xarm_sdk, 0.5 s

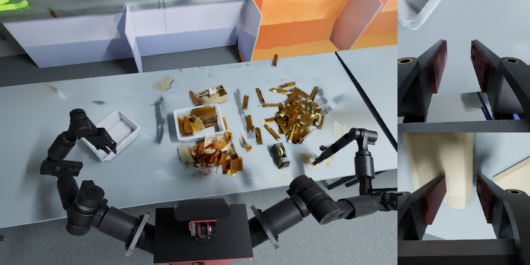R 339 -761 22, -2 2 -100, 49 -87 -3, 39. L 375 465 231, 0 -2 -100, 2 -100 2, 29. Camera -120 15 1313, 48 -2 -88, -5 -100 0
right.set_servo_cartesian([338.7, -761.5, 22.1, -178.4, 0.3, 29.6])
right.set_gripper_position(386)
left.set_servo_cartesian([375.4, 465.4, 230.6, 178.9, 0.3, 0.9])
left.set_gripper_position(287)

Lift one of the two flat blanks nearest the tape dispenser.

right.set_servo_cartesian([338.5, -761.3, 16.5, -178.5, 0.2, 29.6])
right.set_gripper_position(398)
left.set_gripper_position(295)
